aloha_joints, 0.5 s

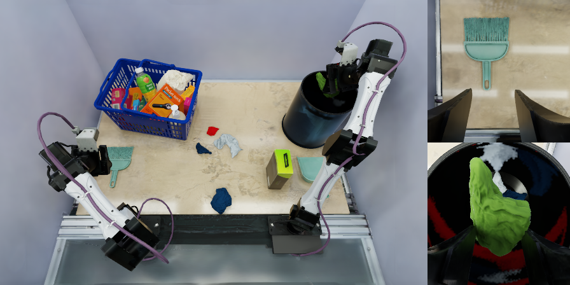R joints -24 122 143 -77 -23 -32, 458 -450 284, 62 16 -77, 26 -96 1, 59. L joints 48 49 49 -55 31 37, 187 406 192, 71 1 -71, 1 -100 0, 55. Camera -163 9 978, 48 -1 -88, 0 -100 1
[0.830, 0.857, 0.862, -0.966, 0.547, 0.641, 0.62, -0.410, 2.135, 2.498, -1.345, -0.405, -0.557, 0.66]

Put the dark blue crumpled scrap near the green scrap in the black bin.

[0.830, 0.857, 0.862, -0.966, 0.547, 0.641, 0.62, -0.392, 2.086, 2.473, -1.367, -0.353, -0.473, 1.00]
